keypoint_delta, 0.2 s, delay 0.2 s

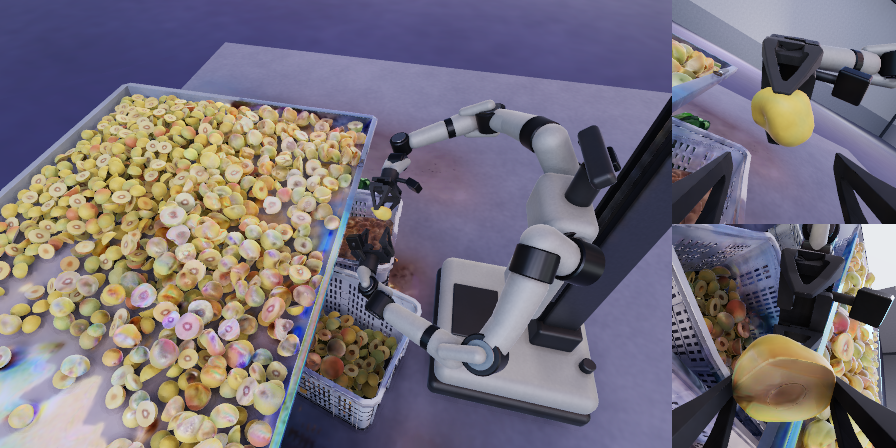R 142 907 887, -27 41 -87, -47 -85 -26, 59. L 127 922 815, 26 -21 94, 81 -48 -33, 69. Camera 1399, 0 74 68, 100 -1 0

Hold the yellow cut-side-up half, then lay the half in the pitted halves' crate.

R500500500498496498502504501 L507485545505499499497503502
